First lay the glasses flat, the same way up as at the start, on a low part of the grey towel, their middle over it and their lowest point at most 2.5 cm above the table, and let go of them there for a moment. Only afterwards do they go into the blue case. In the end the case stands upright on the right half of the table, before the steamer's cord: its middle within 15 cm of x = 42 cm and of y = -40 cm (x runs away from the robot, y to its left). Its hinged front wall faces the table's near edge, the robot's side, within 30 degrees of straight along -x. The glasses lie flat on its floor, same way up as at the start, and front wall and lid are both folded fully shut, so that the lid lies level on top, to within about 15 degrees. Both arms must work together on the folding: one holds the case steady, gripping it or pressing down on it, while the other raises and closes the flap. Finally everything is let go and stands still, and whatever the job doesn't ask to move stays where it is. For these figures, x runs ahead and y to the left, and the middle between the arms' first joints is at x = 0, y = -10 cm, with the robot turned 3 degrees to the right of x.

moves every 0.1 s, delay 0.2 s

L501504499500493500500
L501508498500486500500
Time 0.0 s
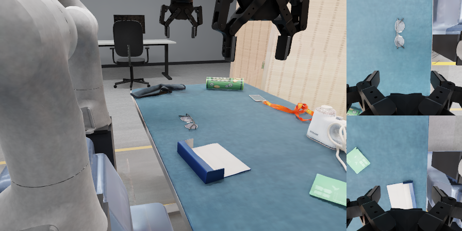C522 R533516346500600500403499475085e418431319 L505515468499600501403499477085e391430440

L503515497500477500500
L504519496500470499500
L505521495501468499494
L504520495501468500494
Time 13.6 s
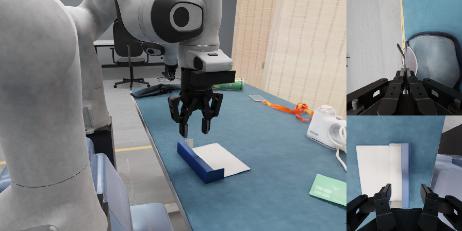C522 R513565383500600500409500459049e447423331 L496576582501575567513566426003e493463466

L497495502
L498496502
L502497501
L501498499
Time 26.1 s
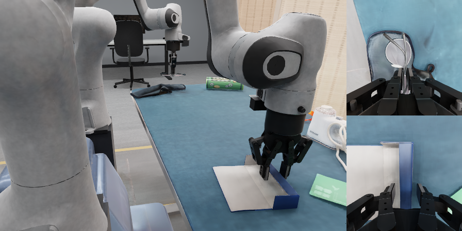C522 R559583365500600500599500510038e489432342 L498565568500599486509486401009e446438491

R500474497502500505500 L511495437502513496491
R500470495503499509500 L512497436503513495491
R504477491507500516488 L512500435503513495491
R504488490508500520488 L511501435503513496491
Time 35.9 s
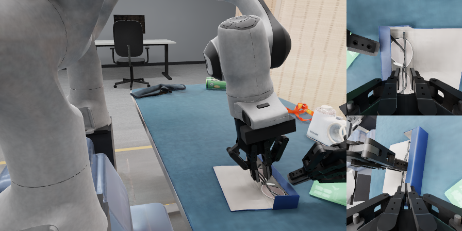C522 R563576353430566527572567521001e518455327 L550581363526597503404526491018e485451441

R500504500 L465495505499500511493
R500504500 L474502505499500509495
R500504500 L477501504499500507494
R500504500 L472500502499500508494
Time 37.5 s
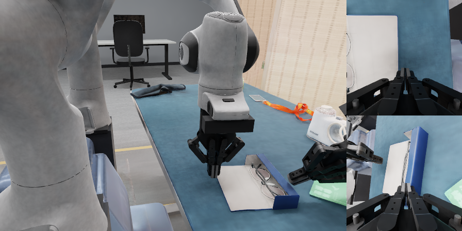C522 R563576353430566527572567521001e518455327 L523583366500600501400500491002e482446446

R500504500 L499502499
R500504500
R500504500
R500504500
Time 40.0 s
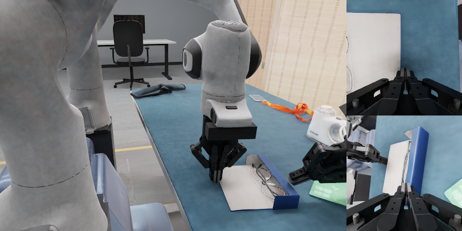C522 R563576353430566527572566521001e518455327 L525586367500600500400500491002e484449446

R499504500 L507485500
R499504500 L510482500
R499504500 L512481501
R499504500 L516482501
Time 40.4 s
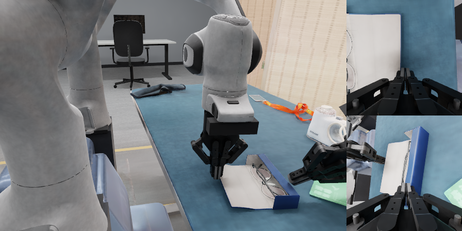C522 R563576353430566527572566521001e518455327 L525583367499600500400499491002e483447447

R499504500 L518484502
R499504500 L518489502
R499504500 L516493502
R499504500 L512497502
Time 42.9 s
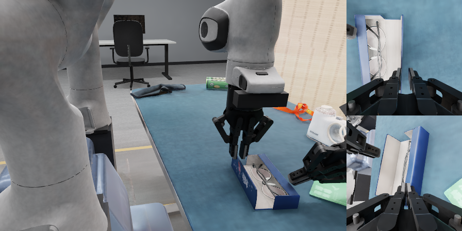C522 R563576353430566527572566521001e518455327 L537571368500600500400500491018e481445450

R499504500 L502514499
R499504500 L502512499
R499504500 L502506500500500500469
R499504500 L500502499500500500469
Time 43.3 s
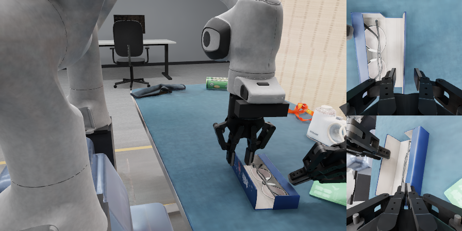C522 R563576353430566527572566521001e518455327 L538576368499600500400499492032e483448449

R499504500 L501499499500500500472
R499504500 L501499500500500500481
R499504500 L500499500500500500490
R499504500
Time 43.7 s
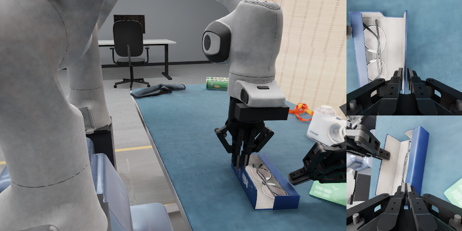C522 R563576353430566527572566521001e518455327 L538577368499600500400499492007e484449449

R499504500
R499504500
R499504500
R499504500
R499504500
R499504500
R499504500 L500496501
R499504500 L501492501
R499504500e501502495 L503488501
R499504500e501502494 L505487501
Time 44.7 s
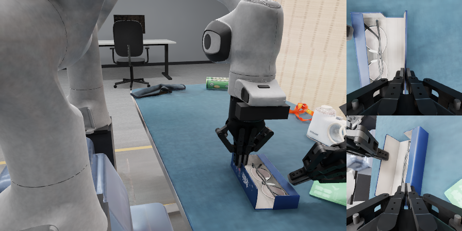C522 R563576353430566527572567521001e518455327 L538576368499600500400499491003e484448449

R500504500 L508487501
R500504500 L510488501
R499504500 L513490502
R499504500 L515491502
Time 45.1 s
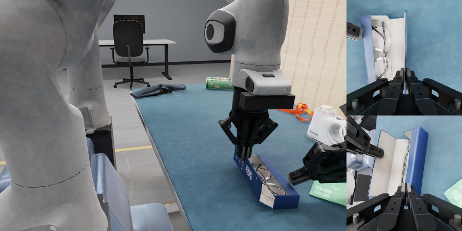C522 R563576353430566527571567521001e518455326 L540571368499600500400499491003e482447450

R499504500 L515494502
R499504500 L514497502
R499504500 L509500501
R499504500 L507501501e501501495
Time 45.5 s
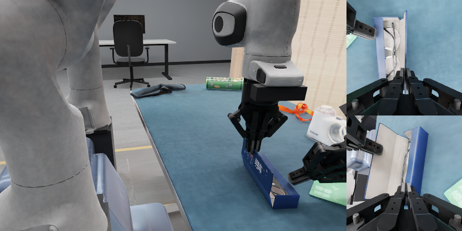C522 R563576353430566527571567521001e518455326 L545568369499600500400499491003e482447450

R499504500 L505501501500500500517e499500495
R500504500 L504501500500500500517
R500504500 L503500500500500499515
R500504500 L503500498500501499506
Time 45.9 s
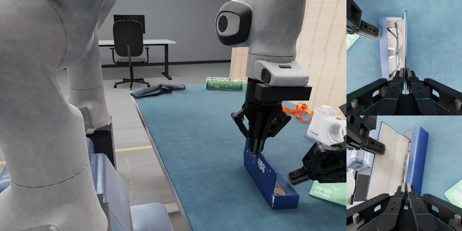C522 R563576353430566527571567521001e518455326 L547568369499600500400499491009e483447450

R500504500 L502500498
R500504500 L503500499
R500504500
R500504500
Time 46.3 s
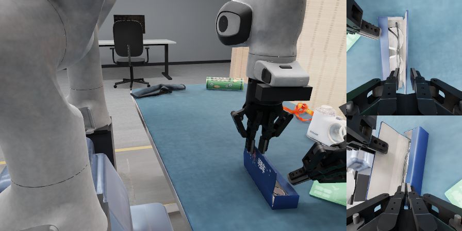C522 R563576353430566527571567521001e518455326 L547568369499600501400499491020e483447449

R500504500
R500504500
R500504500
R500504500 L507502501500499500512
R500504500 L513503501500500500512
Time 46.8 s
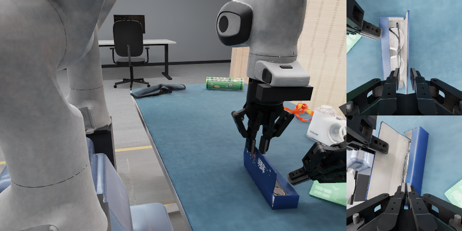C522 R563576353430566527571567521001e518455326 L547568369499600501400499492020e483448449

R500504500 L516502501500500500509
R500504500 L513500500
R500504500 L512499501
R500504500 L513502501
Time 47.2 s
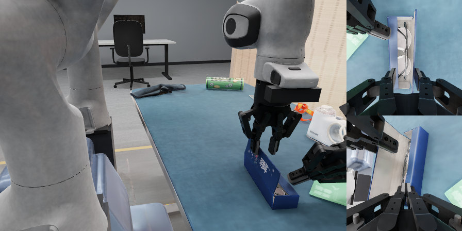C522 R563576353430566527571567521001e518455326 L552569369500600500400500491032e485450449

R501503500 L513506501
R501502500 L512507501
R507499500 L509507500
R512496500 L508506500
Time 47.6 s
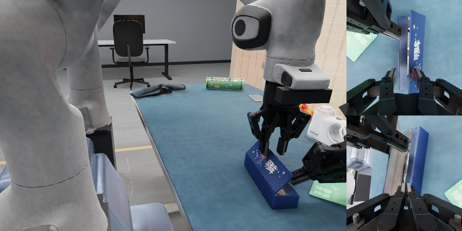C522 R563576353430566527571567521001e518455326 L557570370500600500400500491032e487452449

R517489501 L506508500
R515483501 L505508501
R510487501 L502505500
R505489501 L501504500
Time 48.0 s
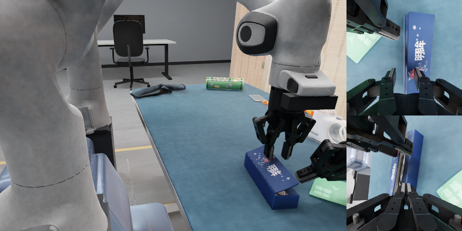C522 R567574353431567527572566521001e519456326 L560573370500600500400500491032e490455448

R502489500 L501504499
R504486500e498498495 L502505500
R503487500 L502504500
R501491500 L501502500
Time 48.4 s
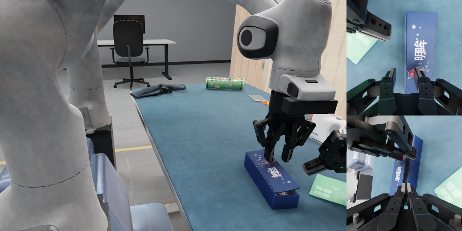C522 R570570354430567527572566521001e519456326 L561575370500600501400500491032e490457448

R500492500
R501490501 L500502499
R501490500 L500502499
R500491500 L500502499
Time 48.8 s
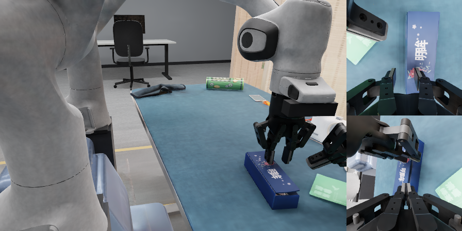C522 R571566354430567527572566521001e518455325 L561576370500600501400500491032e491457448

R499494500
R499496500
R499497500
R499498500
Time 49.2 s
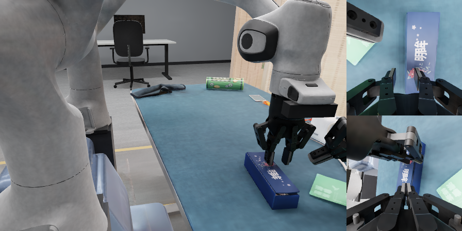C522 R571564354430567527572566521001e518455325 L561576370500600501400500491032e491458448

hold
hold
hold
R501496499500500500514 L500493500
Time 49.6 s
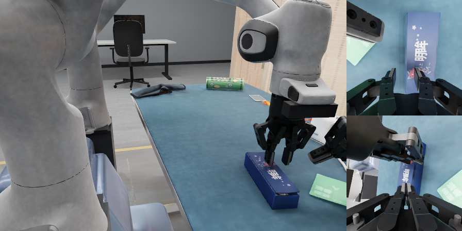C522 R571564354430566527572566521001e518454325 L561577370500600501400500491032e491458448

R501492497500500500507 L501485500
R502486494500500500522 L499472501
R503483491500500500514 L497464503
R503484491500500500531 L491467507500500501515
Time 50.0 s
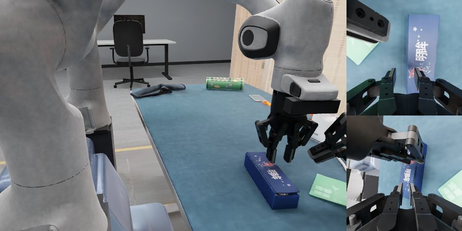C522 R571562353430566527572566521012e517454324 L562573370500600500400500491032e490456448

R502488492500500500522 L488475509500500501515
R501491495500500500513 L488483510499500501512
R501495497 L493490505
R501495497500499500517 L494491504500501501513
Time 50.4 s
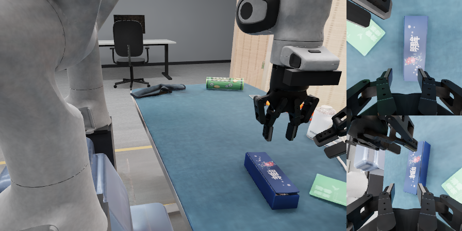C522 R572556350431566528572566521041e515452323 L559561372500600501400500491045e484449450

R501496497500499500517 L493492504500501501513
R501495496500500500513 L492489505500500500510
R501495496 L494490506e488489500
R501496497 L494494504
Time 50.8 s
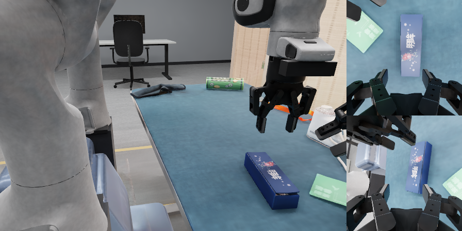C522 R572553349430566528572566521058e515451323 L558557373500600500400500491059e482446451

R501497498 L495495503
R501497499 L495494504
R501496498 L494493504
R501497498 L495495503
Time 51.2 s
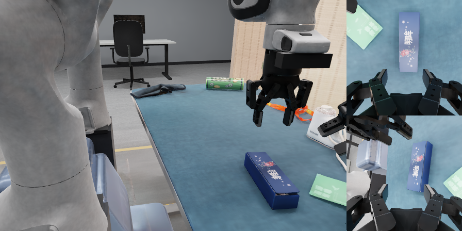C522 R573552348431566528572566521060e514451323 L556555375500600500400500491060e478443451

R501499498 L497498501
hold
hold
hold
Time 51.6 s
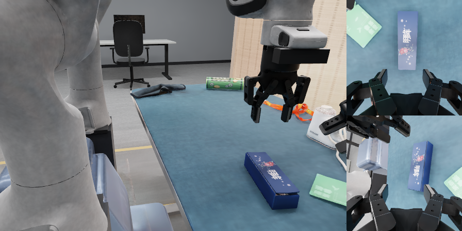C522 R573551348431566528572566521060e514450323 L555553375500600500400500491060e477442452

hold
hold
hold
hold
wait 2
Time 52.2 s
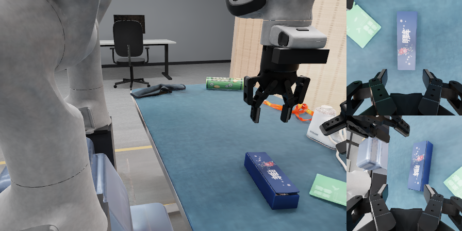C522 R573551348431566528572566521060e514451323 L555553375500600500400500491060e477442452

hold
hold
hold
hold
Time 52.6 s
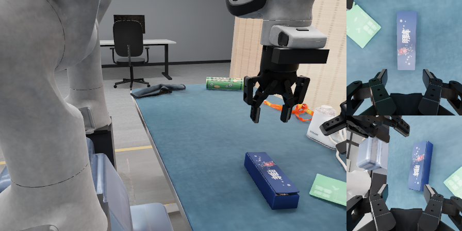C522 R573551348430566528572566521060e514451323 L555553375500600500400500491060e477442452

hold
hold
hold
hold
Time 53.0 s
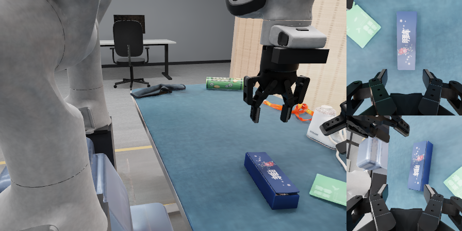C522 R573551348430566528572566521060e514451323 L555553375500600500400500491060e477442452

done
